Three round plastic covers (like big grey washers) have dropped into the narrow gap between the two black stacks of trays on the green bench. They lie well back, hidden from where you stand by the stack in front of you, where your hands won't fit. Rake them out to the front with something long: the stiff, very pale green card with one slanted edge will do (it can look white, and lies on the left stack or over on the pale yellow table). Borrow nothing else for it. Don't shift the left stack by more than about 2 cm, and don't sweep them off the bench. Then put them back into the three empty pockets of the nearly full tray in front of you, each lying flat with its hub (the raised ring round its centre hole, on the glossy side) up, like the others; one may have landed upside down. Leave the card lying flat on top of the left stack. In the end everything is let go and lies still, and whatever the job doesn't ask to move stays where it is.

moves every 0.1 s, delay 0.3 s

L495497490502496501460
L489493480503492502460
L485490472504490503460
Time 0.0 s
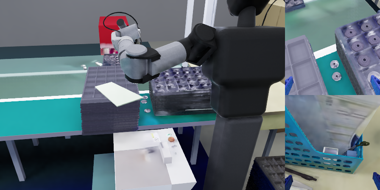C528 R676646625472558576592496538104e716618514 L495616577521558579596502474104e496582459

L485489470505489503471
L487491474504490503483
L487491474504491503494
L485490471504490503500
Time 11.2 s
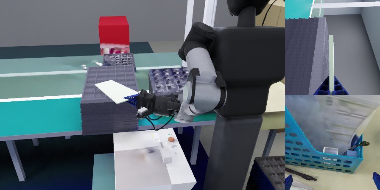C528 R676646625472558576592496538104e716618514 L477640502405500531500400501005e551596429

L487470536495515503496
L487470537495515503496
L487470537495515504496
L487471537495515503496
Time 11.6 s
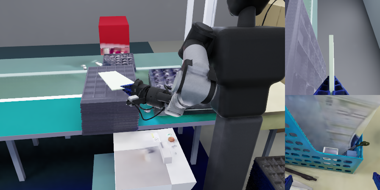C528 R676646625472558576592496538104e716618514 L472630514412499548505400507005e541588428

L493483522497509502496
L499493507
hold
hold
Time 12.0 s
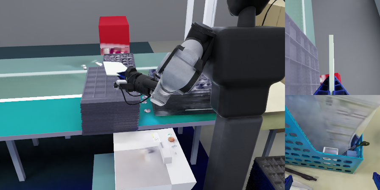C528 R676646625472558576592496538104e716618514 L467619528424500565511401512005e529577431

hold
L500500502e500501500
L502499507499502501496e500504500
L504498515499504502496e500508500
L506495522499507504496e499512501
L508493529498509505496e498515502
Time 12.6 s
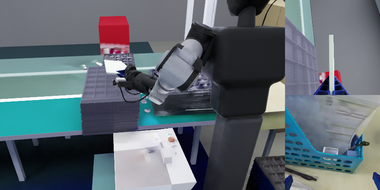C528 R676646625472558576592496538104e716618514 L467619529425500566512402513005e528576431

L509492532497510507496e498518503
L512490536497512508496e498521504
L514488539497513510496e497524505
L515485540496513512496e497526507
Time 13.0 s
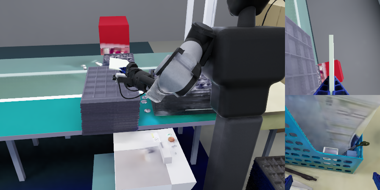C528 R676646625472558576592496538104e716618514 L470617539433498574519403515005e527581432

L517484540496513513496e497528508
L518482538496514514496e497529510
L519482536495514516496e497530512
L519481532495513519496e497530514
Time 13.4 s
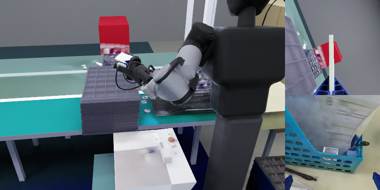C528 R676646625472558576592496538104e716618514 L477613555449494586537408516005e526591434

L519481529496512519496e497531516
L517482526496511519496e497531518
L515483523496510520496e497530520
L514485519496509520496e498529522
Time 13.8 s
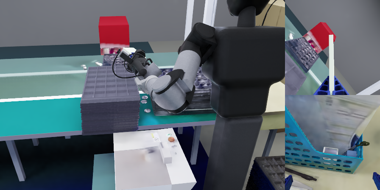C528 R676646625472558576592496538104e716618514 L486607569469492595561422513005e525603439

L512487515496509519496e498527522
L510489511495508519496e499525523
L507490508496506518496e499524524
L506492506497506517496e500522524
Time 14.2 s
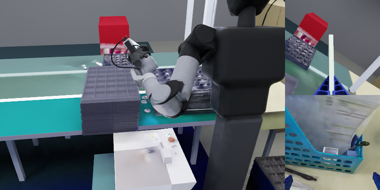C528 R676646625472558576592496538104e716618514 L493602578486493599582443508005e524615447

L505495505496505516496e500520524
L503496503497504514496e500517523
L503497501497504513496e501515522
L502499500497504511496e501513521
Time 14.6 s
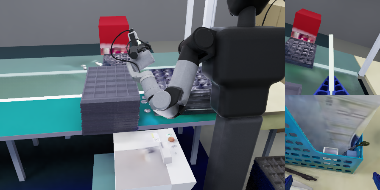C528 R676646625472558576592496538104e716618514 L496600581496497600594465502005e524623455

L501499499498503510496e501511519
L501499499498502508496e502509516
L501500499499502506496e501507513
L501499499500502504496e501505509
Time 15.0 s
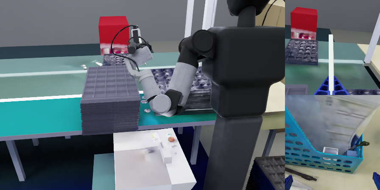C528 R676646625472558576592496538104e716618514 L498600582503504600599485497005e525630465

Le500502505
Le499501503
hold
hold
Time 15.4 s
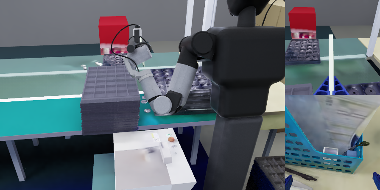C528 R676646625472558576592496538104e716618514 L498600581505506600600493495005e525632469

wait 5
L501505499496502503496
L503510498492504504496
L504515497488505506496
L505518496486506507496
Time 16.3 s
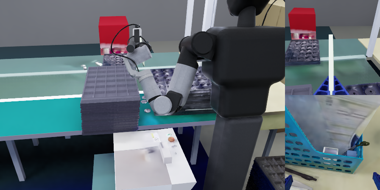C528 R676646625472558576592496538104e716618514 L498600581506507600600493494005e524632469

L504520496485507507496
L504522496485507507496
L505523497485508507496
L506524498485508506496
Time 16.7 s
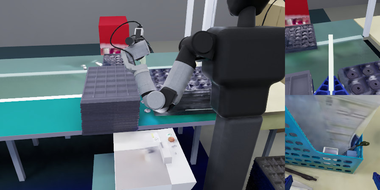C528 R676646625472558576592496538104e716618514 L500606580513524596599501487005e516626468

L506525499486508506496
L505526499486508506496
L505528500485508507496
L505528501485509507496
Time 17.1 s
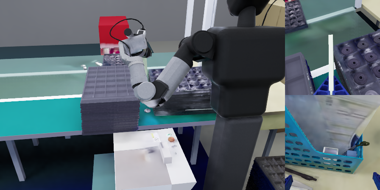C528 R676646625472558576592496538104e716618514 L503615579520545587597506475005e507618469

L506530502486509506496
L505532503486509505496
L505531503487508504496
L503525503490507504496
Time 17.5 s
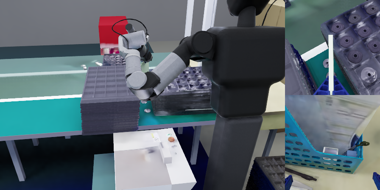C528 R676646625472558576592496538104e716618514 L505625579525562575592508463005e499611472

L503519502493505503496
L502515502496503502496
L501514501
L500512500499501501496
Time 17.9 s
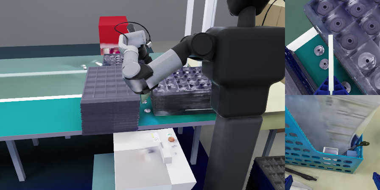C528 R676646625472558576592496538104e716618514 L507637580529576559587506450005e494606480

L500509500
L500507500500501500496
L500507500
L500507500
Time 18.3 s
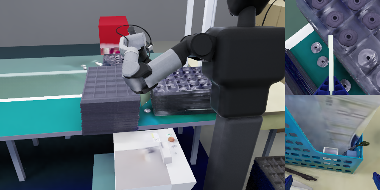C528 R676646625472558576592496538104e716618514 L508642580529578556585506448005e493606481

L499507499499501501496
L499506499
L499504500
L499502500
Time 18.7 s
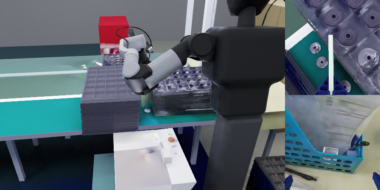C528 R676646625472558576592496538104e716618514 L508645581530577556584506447005e494607481

hold
hold
hold
L499503500
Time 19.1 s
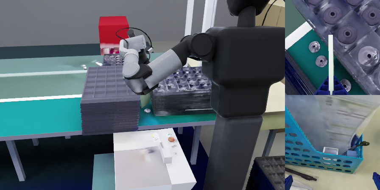C528 R676646625472558576592496538104e716618514 L508646580530578555584506446005e494607481

L499505500
L500507500
L500505500
L500504499
L499504500
L500505499
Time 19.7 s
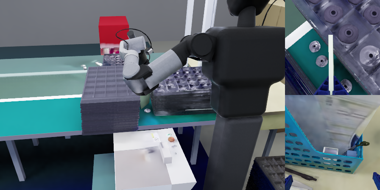C528 R676646625472558576592496538104e716618514 L508648581530578555584506446005e494608481

L500504500
L500504500
L500505500
L500500500
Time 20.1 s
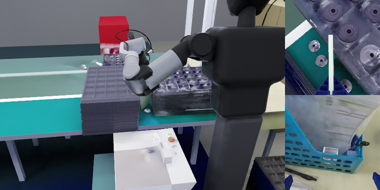C528 R676646625472558576592496538104e716618514 L508649581530578555584506446005e495608481

L500500500
hold
hold
hold
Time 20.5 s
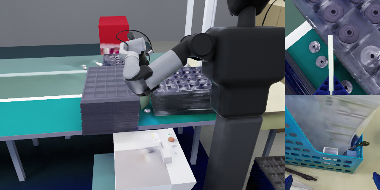C528 R676646625472558576592496538104e716618514 L508649581530578556584506446005e495608481

hold
L500500487
L501499474
L504499465
L504499464
L503499475
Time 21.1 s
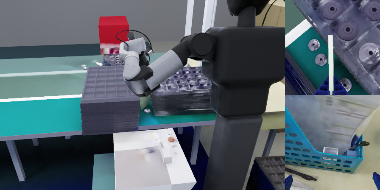C528 R676646625472558576592496538104e716618514 L508649578529578555584506446005e496608478

L503499475
L504499468
L503500474
L502499475
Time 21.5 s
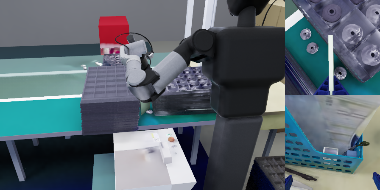C528 R676646625472558576592496538104e716618514 L509649566529578555584506446005e501609467

L503499469
L502500476
L502499485500497500496
L502499488500495499496
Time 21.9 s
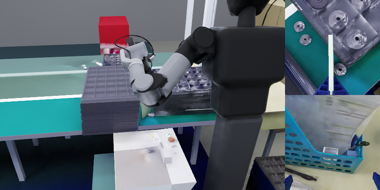C528 R676646625472558576592496538104e716618514 L510649554530578555584506446005e507609458

L502499489500493498496
L501499491500491498496
L501499492500490499496
L501499492499491499496
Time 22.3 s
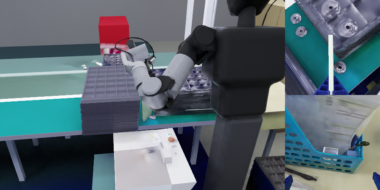C528 R676646625472558576592496538104e716618514 L510649547528578556587505451005e513609451

L501499489499492498496
L501499487499492498496
L502499480499493497496
L503499474499494496496
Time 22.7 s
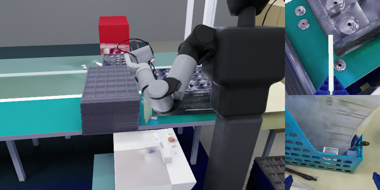C528 R676646625472558576592496538104e716618514 L511649544522578559593502463005e519609446

L504500477499497497496
L506499483
L509499490501504501496
L511499493501508502496
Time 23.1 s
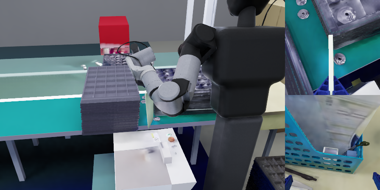C528 R676646625472558576592496538104e716618514 L512649535520578559596497471005e527608441

L502497499501505501496
L491495503500501501496
L487493517500501502496
L489492526
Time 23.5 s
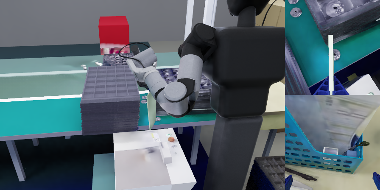C528 R676646625472558576592496538104e716618514 L514649531523578558594498465005e530607439

L493494524502502501496
L496496519
L498497517501502500496
L498496516
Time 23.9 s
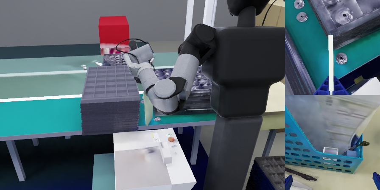C528 R676646625472558576592496538104e716618514 L511646537522579558593500464005e523607442

L498497513500501501496
L499498511
L500498509
L499498507501501500496
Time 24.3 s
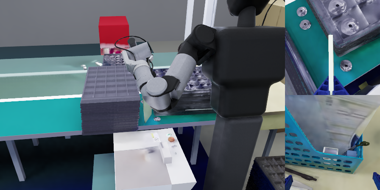C528 R676646625472558576592496538104e716618514 L509645544523578558593501462005e516607447

L499498506
L499498506
L500498506
L499499506500501500496
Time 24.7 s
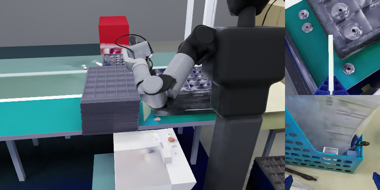C528 R676646625472558576592496538104e716618514 L509645547523578558592501461005e512607450

L500499504
L500499502
hold
hold
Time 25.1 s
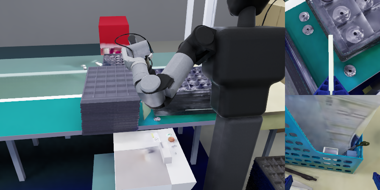C528 R676646625472558576592496538104e716618514 L508644549524578558592501460005e510607452

hold
L499500515
L498500530
L499499523
L499499522
L497500530
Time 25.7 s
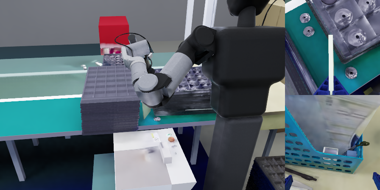C528 R676646625472558576592496538104e716618514 L508644553524578557592501461005e508607455

L496499538
L498500524501501500496
L498500524
L497500531
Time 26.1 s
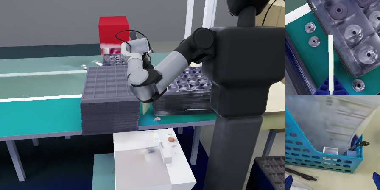C528 R676646625472558576592496538104e716618514 L507644565524578558592501460005e500606464

L497498537
L498500523
L498500524500501501496
L497500531
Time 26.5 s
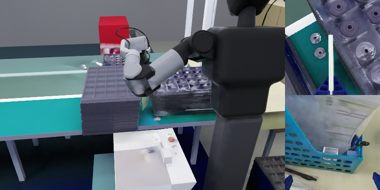C528 R676646625472558576592496538104e716618514 L506644576524578558591501460005e495605475

L496498538
L498500524
L498499524
L497500531
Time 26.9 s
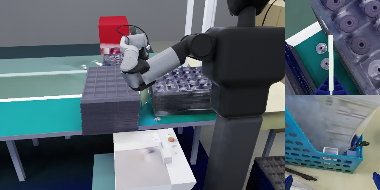C528 R676646625472558576592496538104e716618514 L505644588524578557591502459005e491603486

L496498538501501500496
L498499525
L498499525501503501496
L498500531501505502496
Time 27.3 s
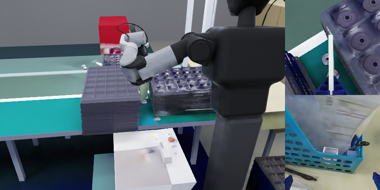C528 R676646625472558576592496538104e716618514 L504644598524578557591502459005e490602496

L499499537501505501496
L499499523
L500501520500503501496
L500505523501506502496
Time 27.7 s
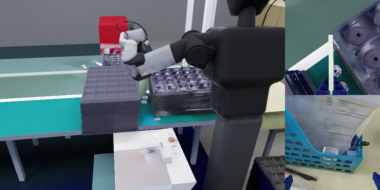C528 R676646625472558576592496538104e716618514 L503644611526578557589504454005e491601509

L502509516501505501496
L501514504500503500496
L502511491
L502505482
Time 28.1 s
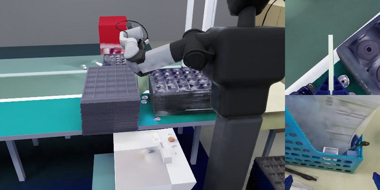C528 R676646625472558576592496538104e716618514 L503645620528578556585506448005e494601519

L503500473
L504499467
L503500475
L503500475
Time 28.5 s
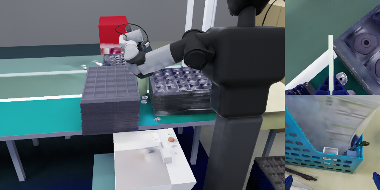C528 R676646625472558576592496538104e716618514 L504649616529578555584506446005e494603515

L504499469
L503500475
L503500475
L504499468
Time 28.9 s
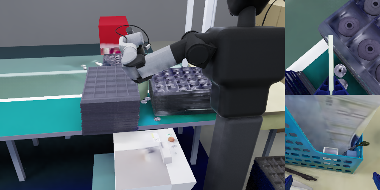C528 R676646625472558576592496538104e716618514 L505649604530578555584506446005e491603504

L504500474
L504500475
L504499469
L503500475
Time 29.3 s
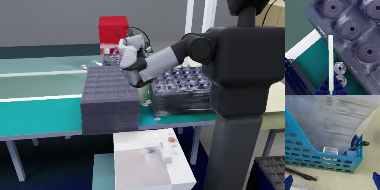C528 R676646625472558576592496538104e716618514 L506649593529578555584506446005e491603492

L503500475
L504499469
L503501474
L503500474
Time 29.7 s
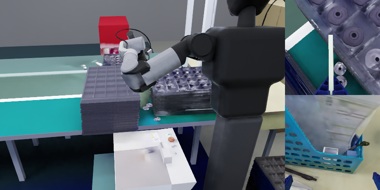C528 R676646625472558576592496538104e716618514 L507649583529578555584506446005e493604482

L504499468
L503500474
L503500475
L504499469
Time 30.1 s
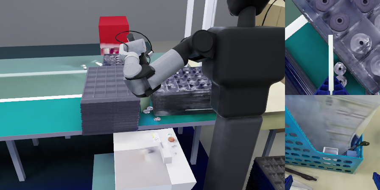C528 R676646625472558576592496538104e716618514 L508649571530578555584506446005e496605471

L503500474
L502500475
L503499469500499500496
L503500476
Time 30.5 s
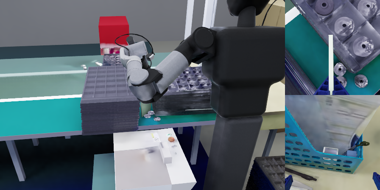C528 R676646625472558576592496538104e716618514 L509649560530578555584506446005e502606461

L501499482500495499496
L501499480499492498496
L501500479498491497496
L500499483498492496496
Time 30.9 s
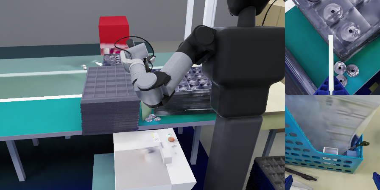C528 R676646625472558576592496538104e716618514 L510649550529578556585506448005e509605452

L497496493499494497496
L495493502499497498496
L495480501500496500496
L494469498501494501496
